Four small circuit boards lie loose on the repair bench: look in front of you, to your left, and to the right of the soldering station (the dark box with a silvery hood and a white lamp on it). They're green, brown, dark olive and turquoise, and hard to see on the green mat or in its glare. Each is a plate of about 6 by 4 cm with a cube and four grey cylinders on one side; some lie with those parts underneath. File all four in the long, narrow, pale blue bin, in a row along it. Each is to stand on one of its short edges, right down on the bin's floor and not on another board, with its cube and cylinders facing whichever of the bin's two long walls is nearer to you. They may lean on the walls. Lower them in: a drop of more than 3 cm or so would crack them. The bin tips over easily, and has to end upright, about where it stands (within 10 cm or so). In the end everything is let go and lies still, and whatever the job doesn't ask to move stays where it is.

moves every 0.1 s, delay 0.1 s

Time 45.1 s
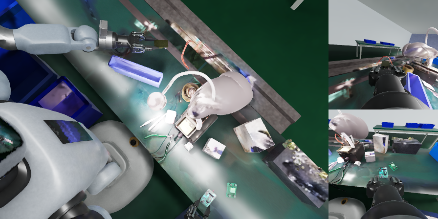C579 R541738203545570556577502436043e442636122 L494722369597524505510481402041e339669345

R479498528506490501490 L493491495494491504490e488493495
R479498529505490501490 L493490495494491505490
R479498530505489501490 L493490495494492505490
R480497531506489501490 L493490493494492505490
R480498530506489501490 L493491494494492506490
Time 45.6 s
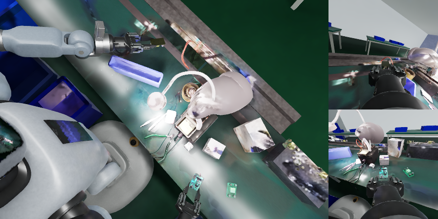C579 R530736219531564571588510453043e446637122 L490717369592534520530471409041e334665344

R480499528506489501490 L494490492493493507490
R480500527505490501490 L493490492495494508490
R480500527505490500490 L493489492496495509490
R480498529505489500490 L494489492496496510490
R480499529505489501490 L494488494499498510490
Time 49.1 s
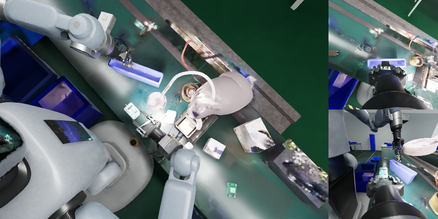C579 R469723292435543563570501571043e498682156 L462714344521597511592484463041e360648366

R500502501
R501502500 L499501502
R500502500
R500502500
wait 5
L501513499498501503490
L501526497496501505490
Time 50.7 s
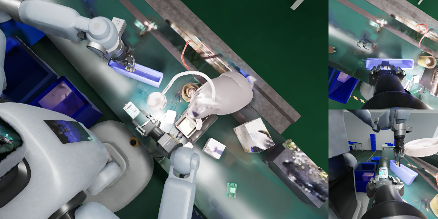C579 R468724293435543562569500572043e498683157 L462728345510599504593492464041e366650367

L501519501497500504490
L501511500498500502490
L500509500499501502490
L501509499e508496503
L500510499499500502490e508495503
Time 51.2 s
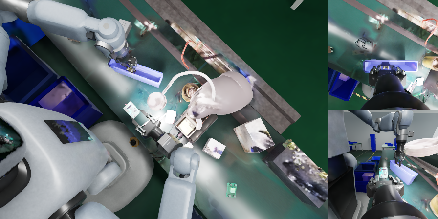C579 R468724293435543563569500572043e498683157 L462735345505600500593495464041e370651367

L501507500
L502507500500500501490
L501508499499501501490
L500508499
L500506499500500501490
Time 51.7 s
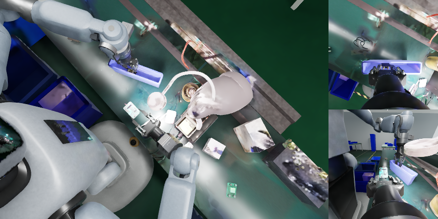C579 R468724293435543563569500572043e498683157 L462739345503600499593497464041e372650368

L501503499e506496502
Le504495502
hold
hold
hold
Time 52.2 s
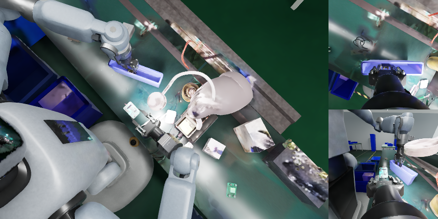C579 R468724293435543563569500572043e498683157 L462740345502600499593498464041e373649369

L500500499500500500514
L500500499500500500507
hold
hold
hold
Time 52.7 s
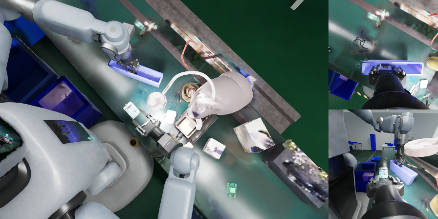C579 R468724293435543563569500572043e498683157 L462740345502600499593498464048e373649368

hold
L500483499501500497500
L500467499503500494500
L500453500505501490500
L499449496505501488500
L503461493503506486522
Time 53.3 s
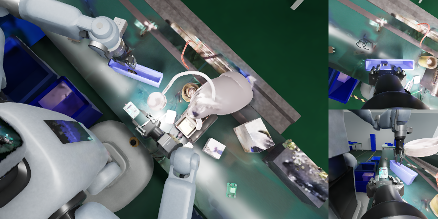C579 R468724293435543563569500572043e498683157 L462726345512599504593490464048e366645368

L508476488500512485522
L507488488500513487515
L508493488502513487500
L508496487503514488500
L507498486504514489500
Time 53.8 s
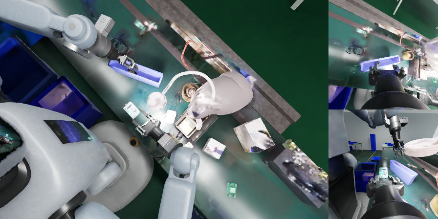C579 R468724293435543563569500572043e498683157 L467716340538592502578469445069e351639364

L508499487504514488500
L507501487504514489500
L506502488504514490500
L507502488504515489500
L506503490504514490500
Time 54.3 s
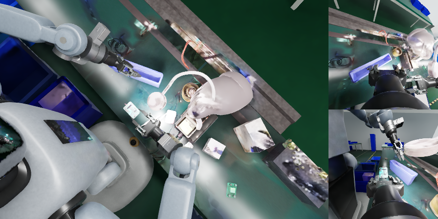C579 R468724293435543563569500572043e498683157 L473714333558581496551459424069e342637360

L505504491504514491500
L506504493505514490500
L505505495504514490500
L504504495504514491500
L503504499504514491500
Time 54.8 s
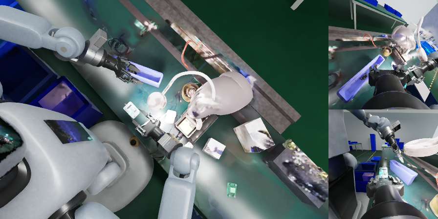C579 R468724293435543563569500572043e498683157 L477714327571569483519459411069e338636358

L502504498503514490500
L501505501504513491500
L499504501503514491500
L499502501502515490500
L494504502502514490500
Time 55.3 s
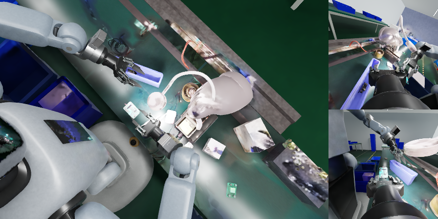C579 R468724293435543563569500572043e498683157 L479714323576555465484464408069e338636357

L492504501502514490500
L487504499502514490500
L484503497502513489500
L478505490502512488500
L475505485502512488500
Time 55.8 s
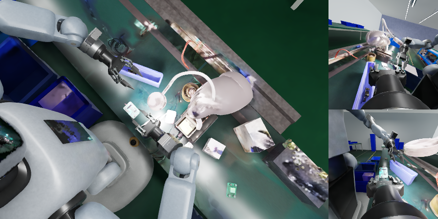C579 R468724293435543563569500572043e498683157 L473713319574540446453475416069e339638357

L474507481503510489500
L478507482504507489500e493505495
L482506482502506492500e494505495
L487505486502505494500
L490505489503503495500
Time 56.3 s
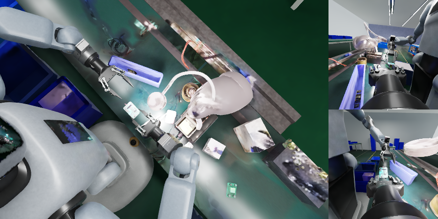C579 R468724293435543563569500572043e498683157 L462715309572528436436490424069e337639356

L492504490502502496500
L493503491501502497500
L495502494501502497500
L496502494501502498500
L496503495501501498500
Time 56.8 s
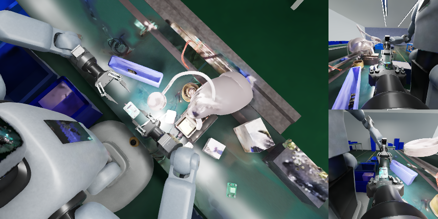C579 R468724293435543563569500572043e498683157 L459716304570525434432497427069e336640356

L496503495501501498500
L495503493501502498500
L497502496
L499502499
hold
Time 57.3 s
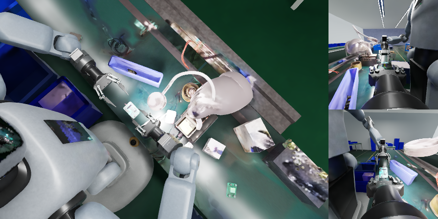C579 R468724293435543563569500572043e498683157 L457717302570523432430501428069e337641356

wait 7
L505502495501500500495
L509504491501500500495
L510503488
L507503491
L505502493499500500493
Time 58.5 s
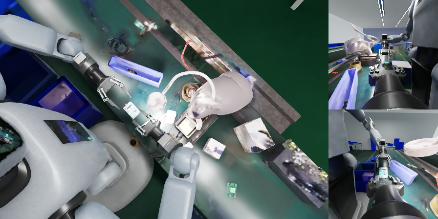C579 R468724293435543563569500572043e498683157 L460719299570524433430502428065e339643356

L505501494499500500493
L505501494500500501495
L505501494
L505500493
L504500495
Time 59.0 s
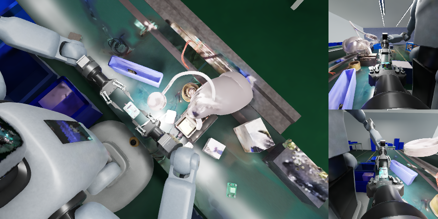C579 R468724293435543563569500572043e498683157 L463720296570525433431501428058e340645357

L502500497500500500460
L500499499500500500460
L499499498500501500469
L500499499499501499473
L500499499499500499473
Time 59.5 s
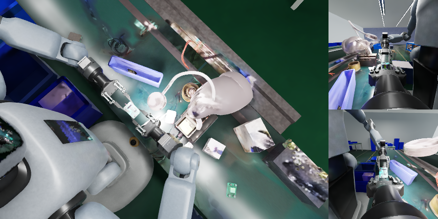C579 R468724293435543563570500572043e498683157 L464720296570524433431501428043e341646357

L500499499500500500473
hold
hold
hold
hold
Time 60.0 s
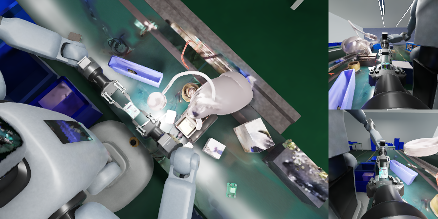C579 R468724292435543562569500572043e498683157 L464720296570524433431501428043e341646357

R500500500500499500528
R500500500500499500528
R500500500500500500523
R500500500500500500507
hold
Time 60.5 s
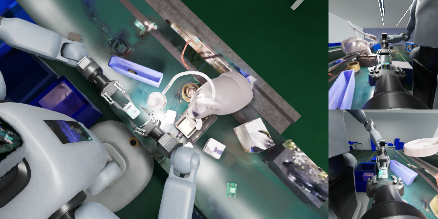C579 R468724293435543562569500572069e499683157 L464720295570524433430501428043e341646357

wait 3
R510494490 L492496509
R520488481 L484491517499499501490
R518491484 L487493516
R517496483501502499500 L499498509500497505490
R521497477503504500500 L508501507499494510490
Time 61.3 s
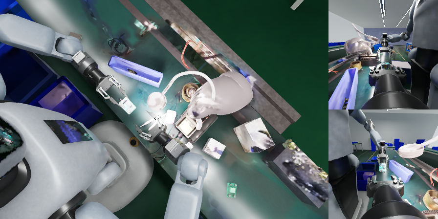C579 R475720287435543563569500572069e500677152 L459718300570525433431499427043e338642356

R525500476503506500500 L511499506498493510490
R525505476502506500500 L511499505499494509490
R526507475502506500500 L511499506499493510490
R528508474502507500500 L512498506499493510490
R517507483500505500500 L507498501500496505490
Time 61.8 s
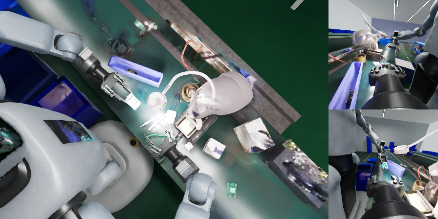C579 R487720275441538572576495565069e498666142 L465719304572538442443485419043e337639356

R516507483500505500500 L508497502500495505490
R522505479502506500500 L509500505500493508490
R527509473501507500500 L512496506500493508490
R517507483500504500500 L507497503500496505490
R517507484500504501500e492497494 L507496503500495505490
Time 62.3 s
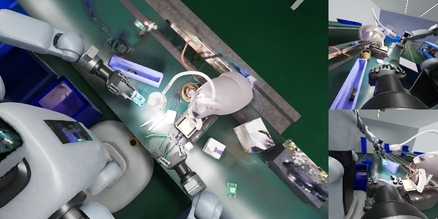C579 R497722265448536578582493557069e494658136 L470719307573547450454478414043e337639356

R522505479502506501500e488497493 L509497506500492508490
R528509474502509501500 L512493506500491507490
R516507483501505501500 L507495501500495504490
R516507483500505501500 L505494501499495504490
R522506479501508501500 L507493507499491506490
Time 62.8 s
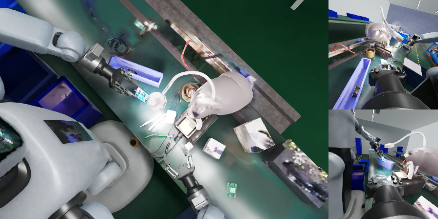C579 R507724256455532583587493549069e490656133 L474717311573555459469474409043e337639357

R527510473501510502500e479507494 L509491508500490506490
R516507483501506501500e482511498 L505494502500495503490
R518506484500507501500 L504493502499495503490
R523506479500509502500 L504492508499491505490
R526510473500512503500e479508497 L505489508499490505490
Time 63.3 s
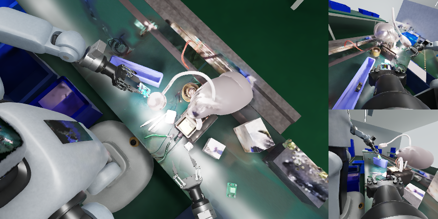C579 R517727247466529590593494537069e483658131 L477714316573562470486470405043e338638357

R515508483500507502500e481512500 L502493502499494503490
R516507483499506501500 L501493503499494502490
R525506479499508501500 L500493508498491504490
R527509474499510502500 L500490510498489504490
R515508483499506501500e490508501 L500494505499494502490
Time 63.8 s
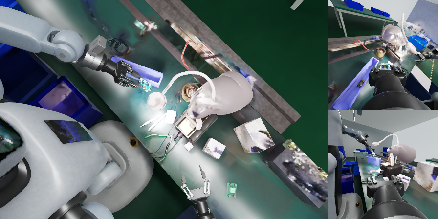C579 R528730236479528594597497523069e476661130 L479711320572566481505467406043e338638357

R516507483499505501500e491510503 L499495503499494502490
R524506479500507501500 L498495508498490504490
R529508474500508501500 L498492508497490504490
R517507484499505500500 L499495504498494502490
R517507484499505500500 L499496504499494503490
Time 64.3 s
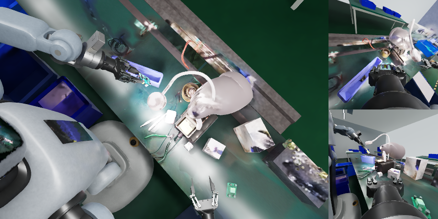C579 R537733227488528595599499513069e474664131 L478708324571570489520465409043e338637357

R522507479500506500500 L497497506498491505490
R527509473500507501500 L499495507497490504490
R517506483499504501500 L500497503498494502490
R517507483499504500500 L499499504499495503490
R522507479500506500500 L497500506497491505490
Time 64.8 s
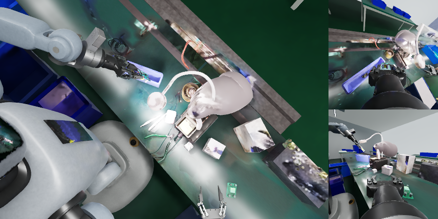C579 R547736218496529596600500504069e475666132 L477707328567574496535463414043e340638358

R527509474500507500500 L498498507497490506490
R516506484499504500500 L500498503499495503490
R517506483499504501500 L501499504499495503490
R523507478500505501500 L497502506497491506490
R528509473500507500500 L499500507497490506490
